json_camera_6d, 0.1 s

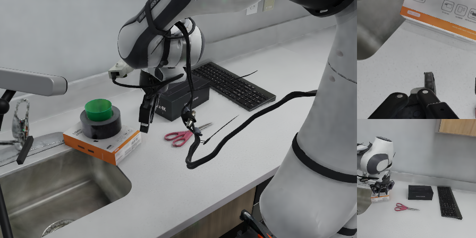R -88 12 941, -20 82 53, 17 -50 85, 41. Camera 645, 0 -83 -56
{"arm": {"position": [-0.088, 0.012, 0.941], "rotation": [-0.964, -0.261, 0.040, 0.172, -0.503, 0.847], "gripper": 0.041}}

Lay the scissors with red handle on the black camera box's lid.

{"arm": {"position": [-0.066, -0.005, 0.946], "rotation": [-0.992, -0.123, -0.034, 0.036, -0.526, 0.850], "gripper": 0.041}}
